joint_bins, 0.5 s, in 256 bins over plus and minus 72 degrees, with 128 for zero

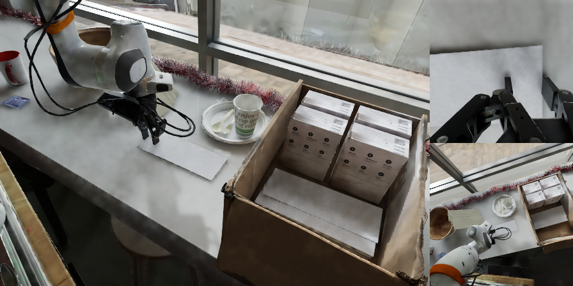R joints 3 30 2 -139 -27 170 20, 456 63 13, 0 -5 -100, -21 98 -5, 39. Camera 134 -542 603, 52 53 -68, 73 -69 2

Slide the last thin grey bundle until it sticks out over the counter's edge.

122 128 128 129 129 128 122 117
